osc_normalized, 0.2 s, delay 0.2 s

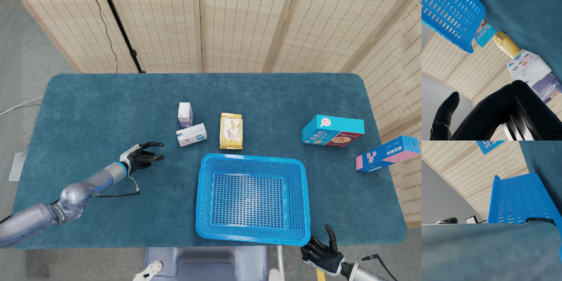R 243 -326 91, 92 26 28, 11 51 -85, 99, tips -12 72 137, -19 157 139, -24 80 87, -36 83 68, -53 81 63. L 480 160 91, 33 -95 3, 69 22 -69, 87, tips 5 73 136, 18 149 142, 23 76 89, 35 81 71, 51 82 61. Camera 220 -12 840, 38 0 -93, 2 -100 1

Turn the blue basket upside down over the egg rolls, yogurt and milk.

[0.088, -0.109, -0.010, 0.000, 0.005, 0.001, -0.98, 0.000, 0.000, 0.000, 0.000, 0.000, 0.000, 0.000, 0.000, 0.000, 0.000, 0.000, 0.000, 0.000, 0.000, 0.000, -0.063, -0.018, 0.025, -0.149, 0.162, 0.030, -0.93, 0.001, -0.019, 0.008, -0.003, 0.019, -0.004, 0.000, 0.000, 0.000, 0.000, 0.000, 0.000, 0.000, 0.000, 0.000]
